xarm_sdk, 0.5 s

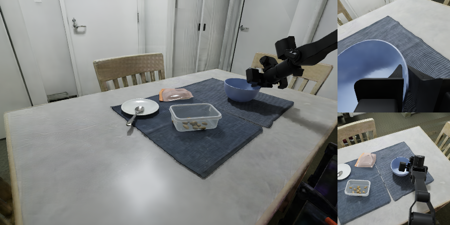R 531 -305 65, 71 -26 -66, -47 -86 -17, 5. Camera 198 500 315, 66 -59 -46, -65 -76 5
arm.set_servo_cartesian([530.6, -304.6, 64.6, -165.6, -47.1, -39.5])
arm.set_gripper_position(46)

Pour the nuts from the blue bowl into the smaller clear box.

arm.set_servo_cartesian([526.5, -301.9, 66.3, -165.7, -46.8, -39.2])
arm.set_gripper_position(386)
